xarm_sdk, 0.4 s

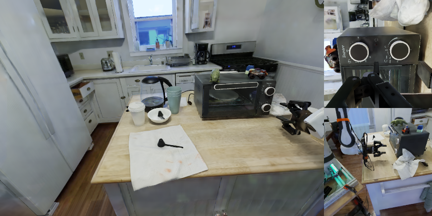R 388 -252 100, 75 -64 -13, -10 8 -99, 60. Camera 316 473 417, 71 -53 -46, -63 -77 -7
arm.set_servo_cartesian([387.7, -252.5, 99.9, -97.7, -0.2, -130.4])
arm.set_gripper_position(581)

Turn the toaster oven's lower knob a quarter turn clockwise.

finish()
